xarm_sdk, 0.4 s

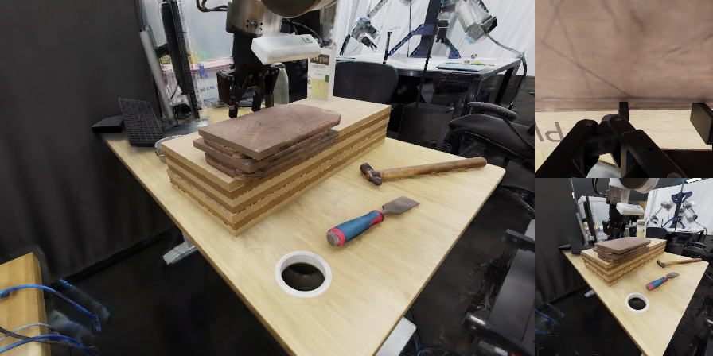R 649 213 198, 31 3 -95, -8 100 1, 61. Camera 164 513 357, 70 -51 -50, -61 -79 -4
arm.set_servo_cartesian([648.5, 212.6, 197.7, 179.4, 18.0, -175.5])
arm.set_gripper_position(589)

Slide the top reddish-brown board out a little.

arm.set_servo_cartesian([650.3, 212.8, 208.1, 179.5, 17.8, -175.5])
arm.set_gripper_position(583)
